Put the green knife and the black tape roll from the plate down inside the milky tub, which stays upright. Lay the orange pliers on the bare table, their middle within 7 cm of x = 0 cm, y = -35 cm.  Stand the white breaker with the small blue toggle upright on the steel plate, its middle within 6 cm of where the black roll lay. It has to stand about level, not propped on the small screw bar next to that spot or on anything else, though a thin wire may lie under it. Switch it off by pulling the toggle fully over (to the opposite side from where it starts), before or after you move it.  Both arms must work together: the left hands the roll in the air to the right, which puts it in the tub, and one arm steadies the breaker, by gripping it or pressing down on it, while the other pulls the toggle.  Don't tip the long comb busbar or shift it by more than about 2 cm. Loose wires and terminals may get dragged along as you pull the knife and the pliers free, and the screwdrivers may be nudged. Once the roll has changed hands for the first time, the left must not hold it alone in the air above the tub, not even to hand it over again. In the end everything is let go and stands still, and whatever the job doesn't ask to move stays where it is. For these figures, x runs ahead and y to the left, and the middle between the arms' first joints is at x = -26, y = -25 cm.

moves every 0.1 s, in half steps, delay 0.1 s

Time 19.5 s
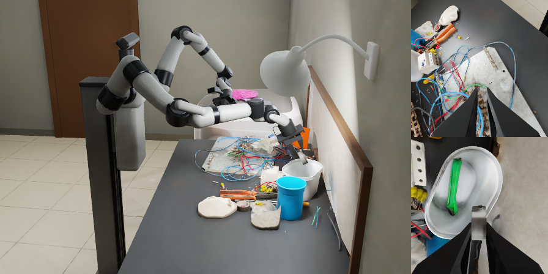C521 R588666639548588499588452497019e473620625 L514662739481569430422532553013e470573772

R524500495498512502490 L474506555507466529495
R514500498500506502490 L472508555509466529500
R507496505 L470510556512466531500e468482516
R503496506 L475506545511474525495e457486531
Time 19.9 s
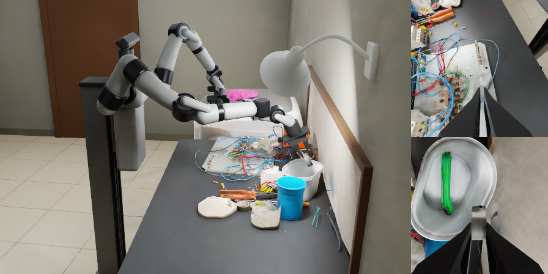C521 R591667637546588495588453490019e478618633 L509664751483570431406510534005e467569773

R500496504 L483498528504480516495
L493496511501490508500
L496498504e489498509
Le491500509
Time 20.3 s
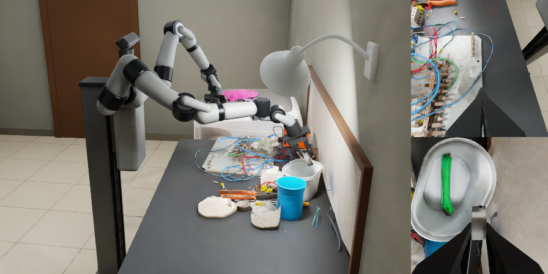C521 R592667638546588495588453490019e478618633 L506665756484571431402500522000e462568776

hold
L496500498
L496500500
hold
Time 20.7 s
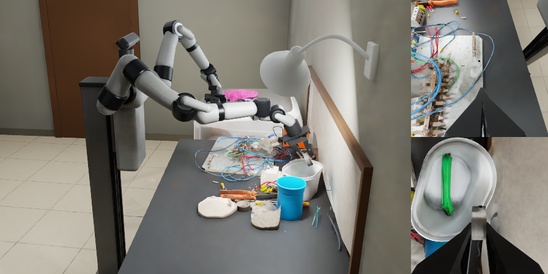C521 R591667638546589495588454490019e478618633 L506664756485570431402500521000e461568777

hold
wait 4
R502518502
R503536506500502498490
R503572506
